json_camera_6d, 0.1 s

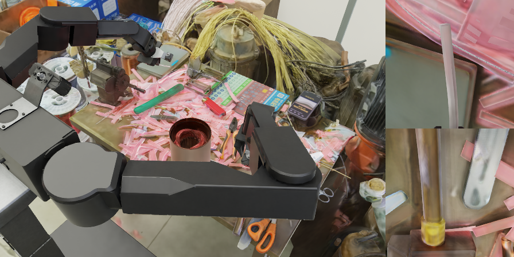R 175 82 998, 0 69 73, -92 -28 26, 58. L -147 -271 1397, 25 32 91, -41 89 -20, 8. Camera 930, 0 -68 -73
{"right": {"position": [0.175, 0.082, 0.998], "rotation": [-0.387, 0.671, -0.633, -0.922, -0.284, 0.262], "gripper": 0.058}, "left": {"position": [-0.147, -0.271, 1.397], "rotation": [0.876, 0.327, -0.355, -0.414, 0.888, -0.201], "gripper": 0.008}}

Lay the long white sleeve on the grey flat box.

{"right": {"position": [0.175, 0.082, 0.999], "rotation": [-0.386, 0.671, -0.634, -0.923, -0.284, 0.261], "gripper": 0.058}, "left": {"position": [-0.167, -0.291, 1.423], "rotation": [0.888, 0.323, -0.328, -0.393, 0.903, -0.174], "gripper": 0.000}}
